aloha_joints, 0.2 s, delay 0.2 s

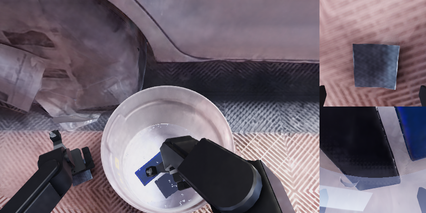R joints -58 1 133 -31 -45 40 34, 450 -144 63, 5 -30 -95, 96 27 -3, 97. L joints 27 -14 -43 56 52 46 -54, 437 216 69, 10 5 -99, 42 -91 -1, 99. Camera 273 -62 896, 42 1 -91, 2 -100 0
[0.464, -0.252, -0.758, 0.973, 0.913, 0.807, -0.936, 0.99, -1.007, 0.014, 2.317, -0.541, -0.777, 0.699, 0.590, 0.97]

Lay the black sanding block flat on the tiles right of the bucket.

[0.464, -0.252, -0.758, 0.973, 0.913, 0.807, -0.936, 1.00, -0.923, -0.054, 2.338, -0.343, -0.730, 0.748, 0.477, 0.98]
